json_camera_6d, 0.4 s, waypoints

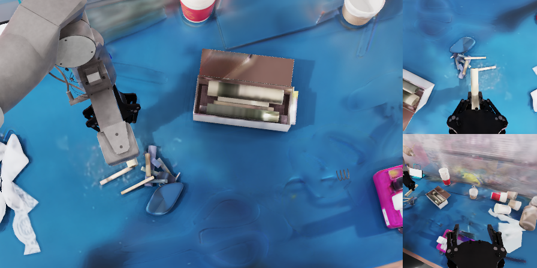R 447 -12 735, -45 -54 71, 84 -52 13, 70. L -137 -9 949, 10 50 86, -93 35 -9, 16. Camera 973, 0 -24 -97
{"right": {"position": [0.447, -0.012, 0.735], "rotation": [-0.303, -0.661, -0.687, 0.841, -0.525, 0.133], "gripper": 0.070}, "left": {"position": [-0.137, -0.009, 0.949], "rotation": [0.345, 0.791, -0.505, -0.933, 0.349, -0.091], "gripper": 0.016}}

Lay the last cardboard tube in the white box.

{"right": {"position": [0.447, -0.012, 0.735], "rotation": [-0.303, -0.661, -0.687, 0.841, -0.525, 0.133], "gripper": 0.070}, "left": {"position": [-0.136, -0.015, 0.925], "rotation": [0.346, 0.791, -0.504, -0.932, 0.352, -0.086], "gripper": 0.011}}
